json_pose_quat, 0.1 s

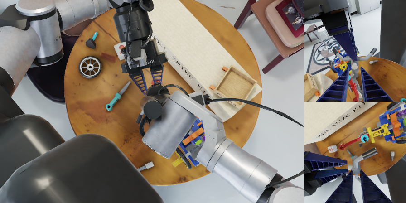R 275 72 288, 15 24 -96, -44 -85 -29, 17. L 292 101 278, -41 -84 -36, -83 51 -23, 27. Camera 166 -33 1312, 11 12 -99, 74 -67 0
{"right": {"position": [0.275, 0.072, 0.288], "rotation": [0.137, -0.961, 0.237, -0.046], "gripper": 0.017}, "left": {"position": [0.292, 0.101, 0.278], "rotation": [0.439, 0.345, -0.749, 0.356], "gripper": 0.027}}

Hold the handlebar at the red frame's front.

{"right": {"gripper": 0.000}, "left": {"position": [0.294, 0.102, 0.279], "rotation": [0.439, 0.346, -0.749, 0.356], "gripper": 0.026}}
